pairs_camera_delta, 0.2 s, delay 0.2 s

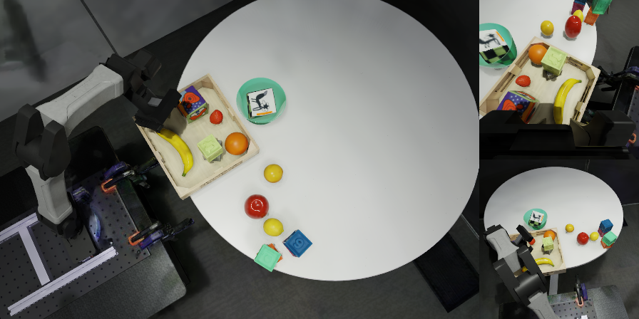R -228 -107 1063, 46 51 73, -49 83 -27, 51. Camera 1123, -1 -24 -97

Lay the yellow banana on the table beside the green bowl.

position x=-5 y=+5 z=+29 rotation rx=-4.9 ry=+10.9 rz=+6.8 grip=+1
